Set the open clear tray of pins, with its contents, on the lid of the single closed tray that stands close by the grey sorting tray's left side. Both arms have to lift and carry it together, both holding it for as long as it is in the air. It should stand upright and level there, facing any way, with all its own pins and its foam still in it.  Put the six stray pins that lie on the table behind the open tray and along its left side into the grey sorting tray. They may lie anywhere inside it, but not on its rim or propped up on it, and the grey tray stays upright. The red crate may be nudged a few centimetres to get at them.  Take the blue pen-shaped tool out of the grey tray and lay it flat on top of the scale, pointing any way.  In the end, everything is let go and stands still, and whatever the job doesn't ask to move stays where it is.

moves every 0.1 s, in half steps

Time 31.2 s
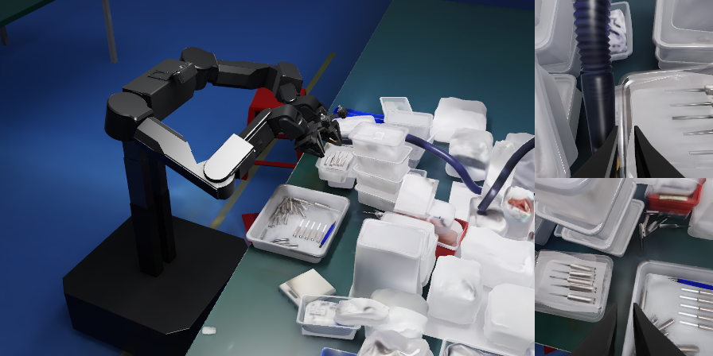C535 R543767666564577500485513402017e461749618 L564783714565574481462509408015e517748793

R458520425496470515506e433482415 L495436498496500493500
R462508418491470513500 L494436501496502493500
R462506418492472515500 L490434503498502492500
R464508418493474512500 L487442511499500494500
R464512413493476512500 L484446504497502495500
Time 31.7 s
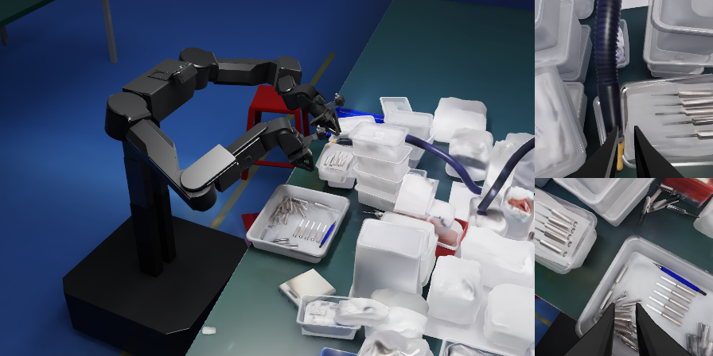C535 R533770653551585515518507402020e447746602 L561771713566572479461508408015e518742794

R463514411491476513500e440458447 L477452498496506497500
R466518410490480512500e444452454 L471458487496510497500
R465524403484482512500 L470460484496512497500
R461538417487480515500 L467466478496516500500e501472502
R460542419487482515500 L465470475496516500500e500472500
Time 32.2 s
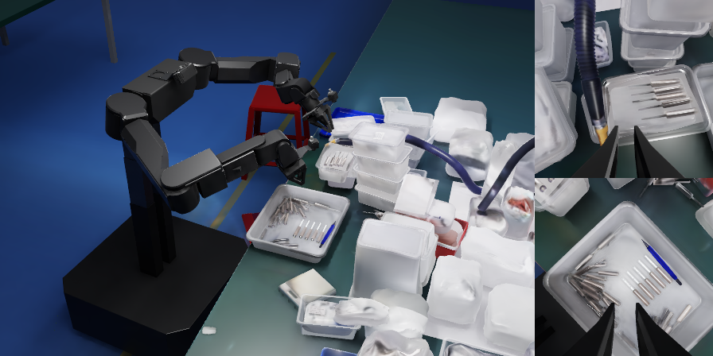C535 R524774639539590519544500410020e436739593 L553766708561573471452505412015e518738794

R459536418489482514500e458468474 L469466478496514497500
R458534416488482512500e460462478 L466478477498516501500
R459530409483484511500 L466478472496516502500
R458534416486484512500 L465472470494516501500
R458538420487484511500 L466470468494516501500
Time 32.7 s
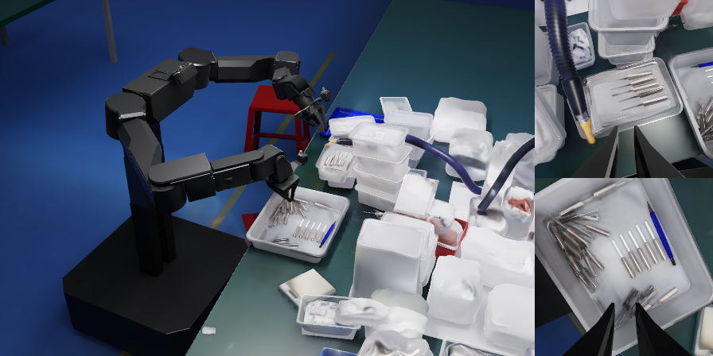C535 R516779627528594518563496422020e430734589 L547764705556575464443503418015e518737794

R463532425488486508500e474472488 L468474467496516500500e505478487
R472524434490494507500e479468490 L476476474497512499500e505476488
R475518441489496505500 L485474483497508495500
R477520453493494504500 L482486482497506499500
R474526453492498506500 L482490482497506499500
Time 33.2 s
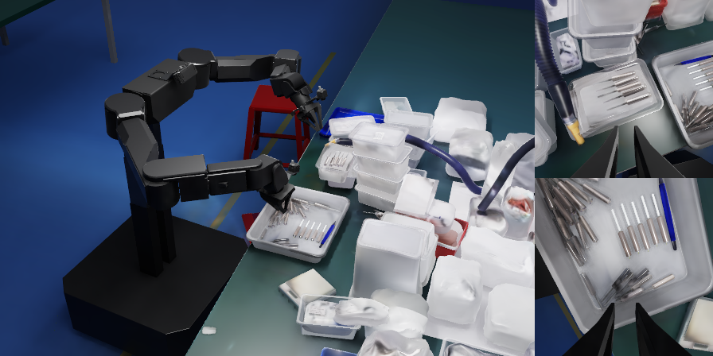C535 R510784617522597514574492434020e427730588 L543761700552575458437501423015e519734793

R478524455494500505500e487484495 L483490484499508498500
R481520462496500504500e489482496 L485490487500506500500e502484495
R485516465494504505500 L486490489e502482495
R489518470496506502500 L490482489498504496500
R488526475 L488488488498506496500
